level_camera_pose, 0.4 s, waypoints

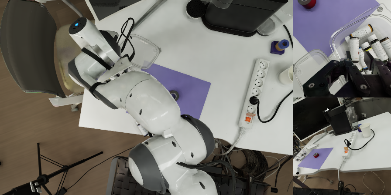R -112 1068 212, 32 91 -27, -88 18 -44, 33. Camera 1159, -1 99 10, 100 1 0
R472767303532591473412518456033

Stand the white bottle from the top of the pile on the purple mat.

R474778303530592475411517457033
